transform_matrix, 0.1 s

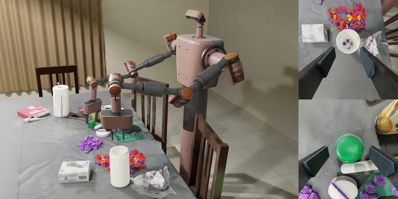R 656 -357 53, 9 -15 -98, -88 -48 -1, 77. L 643 408 284, -9 -33 -94, -96 28 -1, 47. Camera 940 1679 950, -32 -88 -34, -94 34 0
right matrix: 0.471 -0.877 0.091 0.656 -0.864 -0.480 -0.155 -0.357 0.179 -0.006 -0.984 0.053; gripper: 0.077
left matrix: -0.266 -0.960 -0.092 0.643 -0.901 0.282 -0.329 0.408 0.342 -0.005 -0.940 0.284; gripper: 0.047

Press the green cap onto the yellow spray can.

right matrix: 0.463 -0.881 0.091 0.655 -0.868 -0.472 -0.156 -0.359 0.181 -0.006 -0.984 0.037
left matrix: -0.266 -0.960 -0.091 0.643 -0.901 0.281 -0.329 0.408 0.342 -0.005 -0.940 0.284; gripper: 0.045
